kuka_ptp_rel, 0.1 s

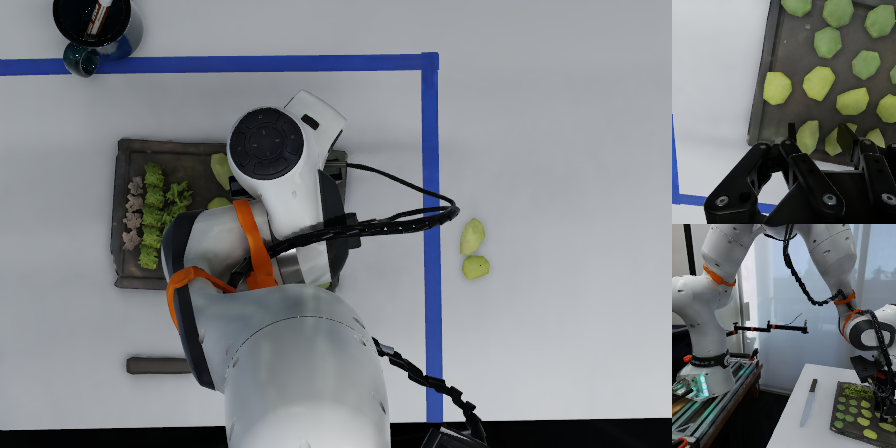R joints -1 35 1 -119 -4 155 3, 580 8 63, 0 0 -100, -1 100 0, 48. Camera 450 -32 1117, 7 -1 -100, -15 -99 0

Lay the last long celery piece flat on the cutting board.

PTP_REL {A1 -0.10, A2 -0.22, A3 -0.33, A4 -0.41, A5 0.34, A6 0.14, A7 0.53}
GRIP(48.4)
